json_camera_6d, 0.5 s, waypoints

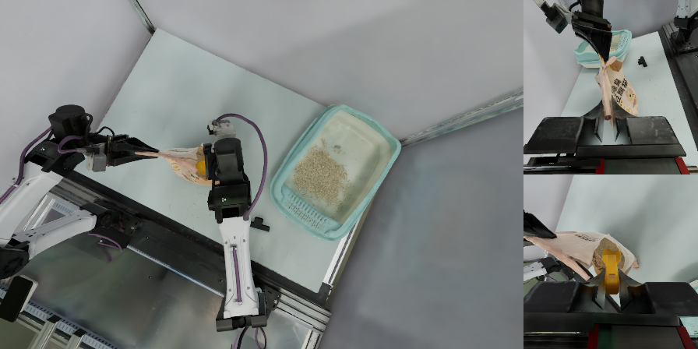R -149 -36 664, -48 -46 75, 88 -20 44, 21. L -321 -61 650, 97 23 12, -25 93 27, 12. Camera 907, 1 -11 -99
{"right": {"position": [-0.149, -0.036, 0.664], "rotation": [0.052, -0.868, -0.494, 0.877, -0.197, 0.438], "gripper": 0.021}, "left": {"position": [-0.321, -0.061, 0.650], "rotation": [0.045, 0.290, -0.956, -0.254, 0.929, 0.270], "gripper": 0.012}}

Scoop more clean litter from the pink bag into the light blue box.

{"right": {"position": [-0.147, -0.031, 0.668], "rotation": [0.076, -0.862, -0.502, 0.877, -0.182, 0.445], "gripper": 0.000}, "left": {"position": [-0.323, -0.061, 0.654], "rotation": [0.069, 0.276, -0.959, -0.251, 0.935, 0.251], "gripper": 0.000}}
